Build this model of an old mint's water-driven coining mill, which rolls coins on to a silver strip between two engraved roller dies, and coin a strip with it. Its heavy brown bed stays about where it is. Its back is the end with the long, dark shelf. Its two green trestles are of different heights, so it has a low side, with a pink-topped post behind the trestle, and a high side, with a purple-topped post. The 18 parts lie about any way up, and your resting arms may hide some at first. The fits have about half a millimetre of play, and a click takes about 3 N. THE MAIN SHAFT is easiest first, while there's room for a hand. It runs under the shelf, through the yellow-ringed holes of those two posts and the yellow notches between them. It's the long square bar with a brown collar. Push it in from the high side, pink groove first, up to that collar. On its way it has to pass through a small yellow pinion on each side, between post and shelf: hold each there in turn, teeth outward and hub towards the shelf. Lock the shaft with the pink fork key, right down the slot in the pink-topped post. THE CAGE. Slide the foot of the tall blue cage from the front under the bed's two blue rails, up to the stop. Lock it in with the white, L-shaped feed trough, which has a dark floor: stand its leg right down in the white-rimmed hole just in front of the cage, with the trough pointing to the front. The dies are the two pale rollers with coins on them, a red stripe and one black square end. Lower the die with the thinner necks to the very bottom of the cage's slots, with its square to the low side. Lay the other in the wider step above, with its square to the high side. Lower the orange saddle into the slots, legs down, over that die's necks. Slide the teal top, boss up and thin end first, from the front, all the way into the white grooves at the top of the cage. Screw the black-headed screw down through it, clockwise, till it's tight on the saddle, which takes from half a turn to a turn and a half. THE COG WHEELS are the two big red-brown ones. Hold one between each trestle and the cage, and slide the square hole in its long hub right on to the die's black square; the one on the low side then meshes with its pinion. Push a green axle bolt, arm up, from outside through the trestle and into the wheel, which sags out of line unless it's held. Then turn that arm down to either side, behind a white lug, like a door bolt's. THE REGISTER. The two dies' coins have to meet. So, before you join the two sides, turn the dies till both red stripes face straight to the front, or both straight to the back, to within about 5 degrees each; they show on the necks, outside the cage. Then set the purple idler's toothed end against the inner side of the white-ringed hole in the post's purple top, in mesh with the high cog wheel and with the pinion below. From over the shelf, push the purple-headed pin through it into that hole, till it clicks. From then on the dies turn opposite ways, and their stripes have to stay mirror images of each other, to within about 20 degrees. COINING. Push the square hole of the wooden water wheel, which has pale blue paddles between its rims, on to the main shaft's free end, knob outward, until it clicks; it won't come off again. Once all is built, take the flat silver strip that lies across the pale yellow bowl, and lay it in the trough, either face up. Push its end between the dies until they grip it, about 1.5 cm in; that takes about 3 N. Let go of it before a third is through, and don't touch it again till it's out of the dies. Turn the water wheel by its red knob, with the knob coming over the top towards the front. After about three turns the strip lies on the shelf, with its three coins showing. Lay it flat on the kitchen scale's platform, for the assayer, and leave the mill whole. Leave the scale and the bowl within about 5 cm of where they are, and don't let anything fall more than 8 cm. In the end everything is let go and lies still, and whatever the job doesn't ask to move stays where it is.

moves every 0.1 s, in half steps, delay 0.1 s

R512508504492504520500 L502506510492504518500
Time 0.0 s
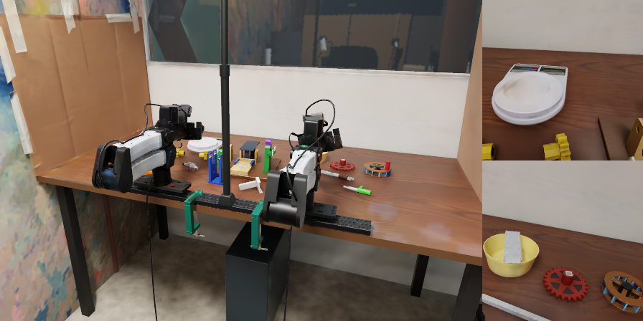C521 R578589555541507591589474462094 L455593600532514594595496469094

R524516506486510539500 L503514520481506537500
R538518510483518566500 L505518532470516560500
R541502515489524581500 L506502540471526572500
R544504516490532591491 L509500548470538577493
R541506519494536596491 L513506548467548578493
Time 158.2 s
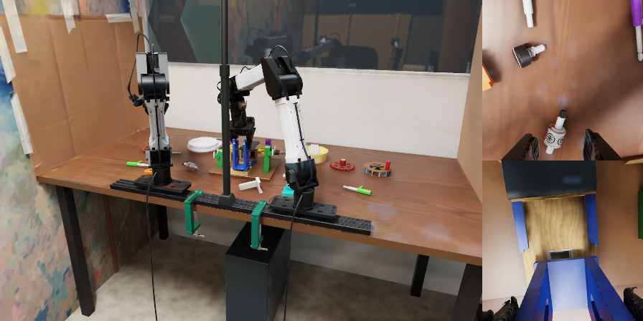C521 R506609584511597520594496465054 L421589599494597524529479593029

R498484505505500502490
R497482503
R496482506
R496482506
R496482506
R495482504
R496482506
R496482506
R498482505
R498482505
R498482505
R498484505
R499490504
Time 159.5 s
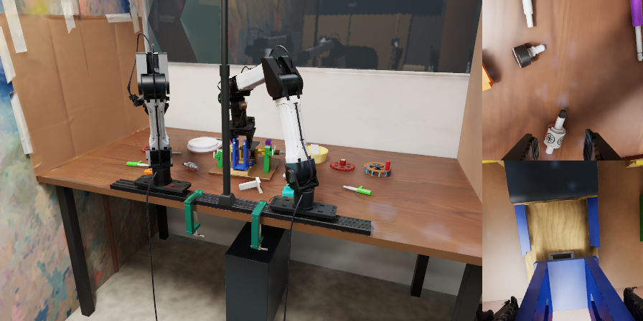C521 R506609585510597521594498465054 L421589599494597524529479593029

hold
hold
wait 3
R502512499
R503522501499500498490
R501526504
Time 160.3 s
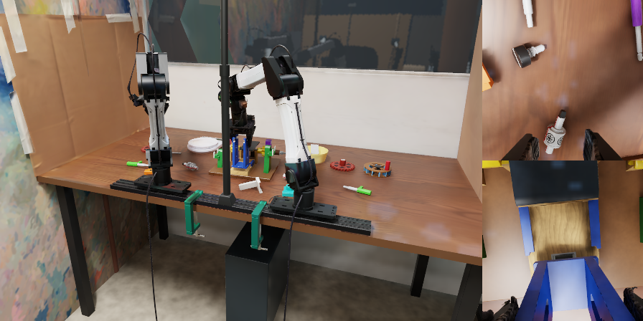C521 R506608585510597523594499465054 L421589599494597524529479593029

R503528503501498497490
R504528499
R507530491496498495490
R511530494492500495490
R513528502492500496490
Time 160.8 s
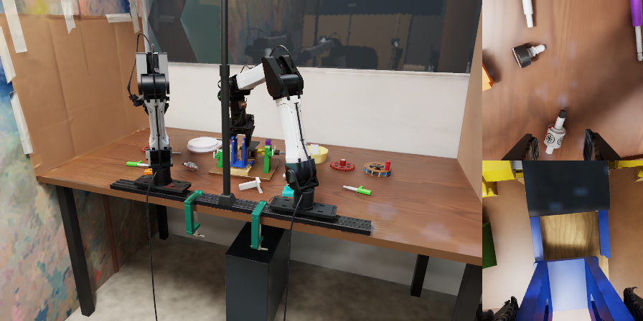C521 R505608587509596526594501465054 L421589599494597524529479593029

R511528502492500496490
R512528509492500496490
R509528512492500496490
R505528509492498496490
R505530509492498496490
R505530507492498496490
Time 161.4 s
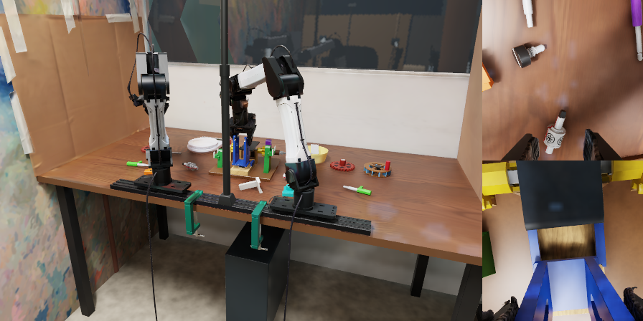C521 R506607589509596526594501465054 L421589599494597524529479593029

R503530508492498496490
R501530504490498497490
R503532501490498497490
R502532499490500497490
R502532499490500497490
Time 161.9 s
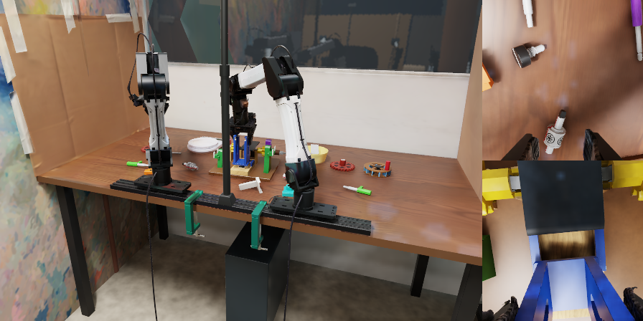C521 R507607590509596527594501466054 L421589599494597524529479593029

R500532500490500497490
R501528497493500498490
R501524497494500500490
R501524497
R501524497
R501524496
R501524496
R501524496
R501524496
R501524496
R502524495
R501524496
R500518487
R497514480
R494512479495500498490
R494508470
R496504465
R495500462
R493496458
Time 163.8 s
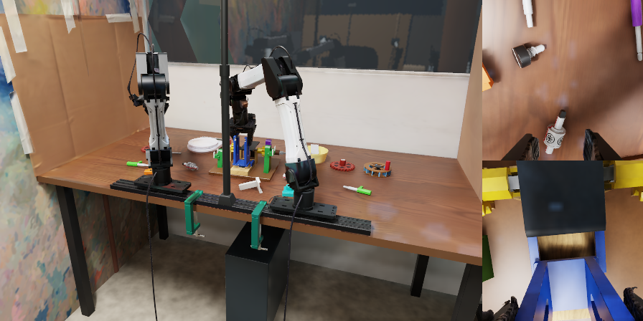C521 R507608590510596525594499466054 L421589599494597524529479593029

R494494460
R495494463
R496494465
R497494467
R497494467
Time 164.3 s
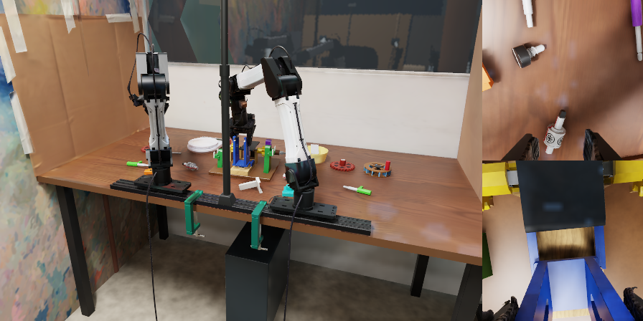C521 R506608589511596525594498466054 L421589599494597524529479593029

R496494476
R495494487
R494486502506502504490
R496484508508502504490
R499484509507502502490
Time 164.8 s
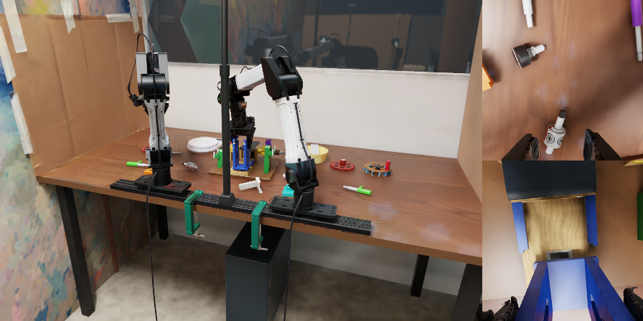C521 R506609584511597521594496466054 L421589599494597524529479593029

R499490509
R498496507
R498496507
R500496506
R502496506
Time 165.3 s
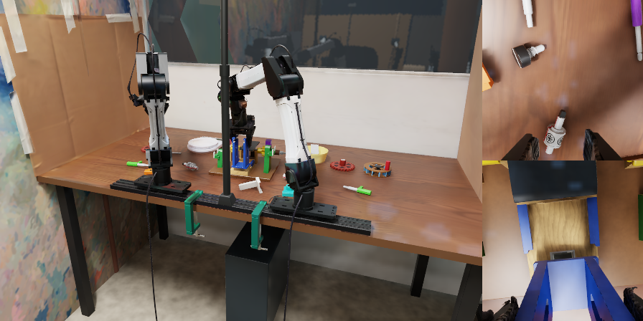C521 R506608584511597522594498465054 L421589599494597524529479593029

R502496506
R501496504
R499498504
R499498504
R499498503
hold
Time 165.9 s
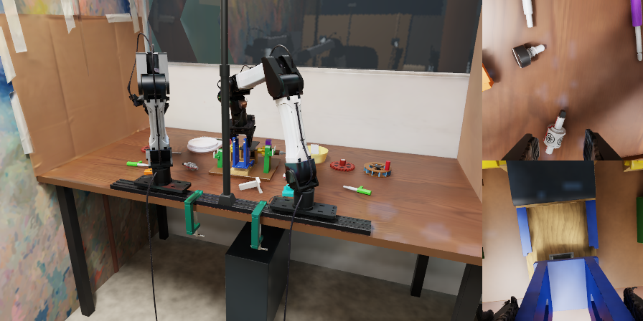C521 R506608585511597523594497465054 L421589599494597524529479593029

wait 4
R495502498501498502490
R494504494
R494508489
R499512485496498501490
R506518487
R510526488493500498490
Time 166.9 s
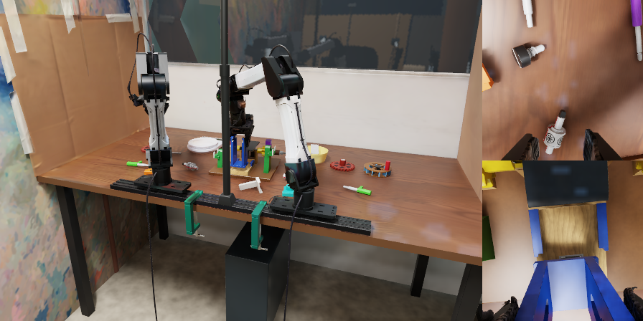C521 R504607586509596526594500466054 L421589599494597524529479593029

R514528484490500497490
R512528487490500497490
R512528491491500499490
R512528493493500498490
R513528495493500498490
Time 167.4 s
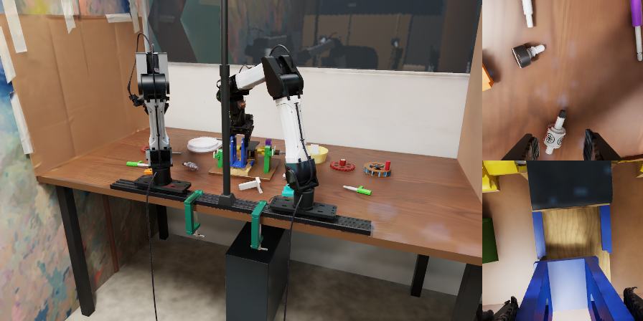C521 R504607586509596527594501466054 L421589599494597524529479593029

R514530491490500497490
R513530489490500495490
R512530487488498496490
R512530487488498496490
R513530489490498495490
R513530489490498495490
R512530487488500496490
R511526490490500497490
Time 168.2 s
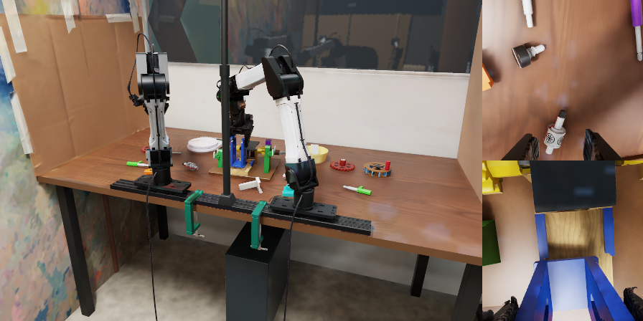C521 R504608587508596527594501466054 L421589599494597524529479593029

R507522491493500498490
R507522491493500498490
R507522491492500496490
R507522491492500496490
R507522491492500496490
R507522491492500496490
R507522491493500498490
R507522491493500498490
R507522491492500496490
R507522491492500496490
R507522491492500496490
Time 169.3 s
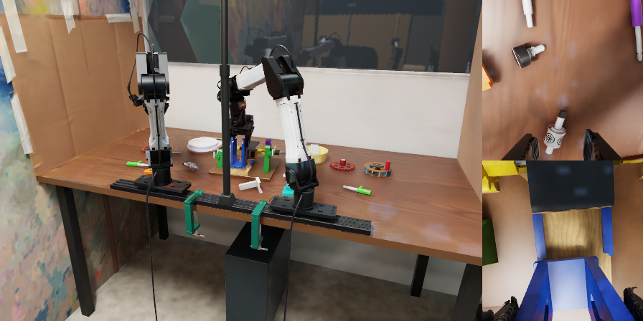C521 R504608587508596526594502466054 L421589599494597524529479593029

R505520485492500496490
R505518479494500496490
R505518479494500496490
R507516478494500494490
R509516478494502494490
R508516480494502494490
R508516482494502494490
R508516482494502494490
R508516482494502494490
R508516482494502494490
R508516482494502494490
R508516482494500494490
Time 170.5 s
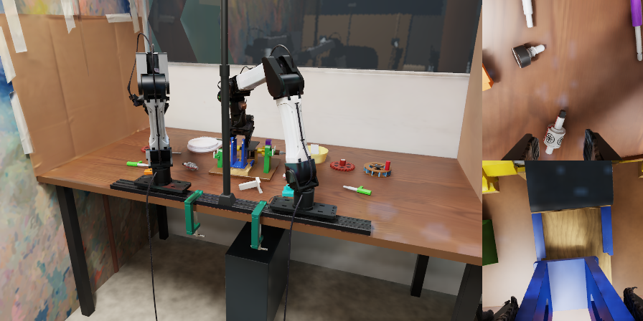C521 R504608586508596527594502465054 L421589599494597524529479593029

R508516482494500494490
R507514485494500494490
R492494507
R491494510
R492494507
